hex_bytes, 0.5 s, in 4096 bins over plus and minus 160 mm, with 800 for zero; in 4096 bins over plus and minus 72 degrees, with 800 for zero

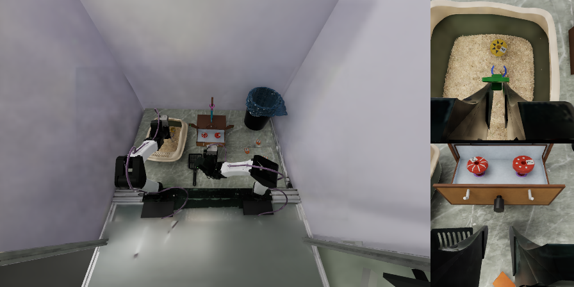R 5 839 420, 1 29 96, 100 -1 -1, 35. L -299 831 570, 0 55 83, 100 -1 0, 13. Camera 957, 4 86 50, 100 -4 0

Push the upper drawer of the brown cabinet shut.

7FA80B7FA7FF8047FA9818047FF800800800800FFF
